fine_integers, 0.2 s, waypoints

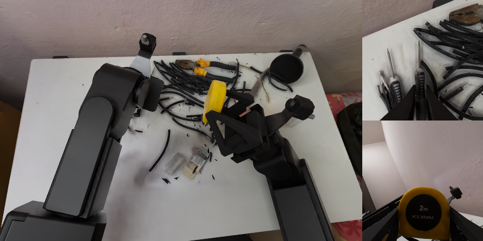R 464 -17 162, 48 75 45, 86 -30 -42, 62. L 574 100 13, 43 -18 -88, -39 -92 0, 14. Camera 329 79 459, 34 -12 -93, -9 -99 10
46377,-1723,16154,-11852,-3024,-14643,6201,57378,9985,1342,28979,-5820,7261,1444

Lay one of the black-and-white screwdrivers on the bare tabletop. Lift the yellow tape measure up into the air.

46370,-1713,16129,-11853,-3021,-14643,2159,57591,9938,1552,28928,-5845,7520,1481
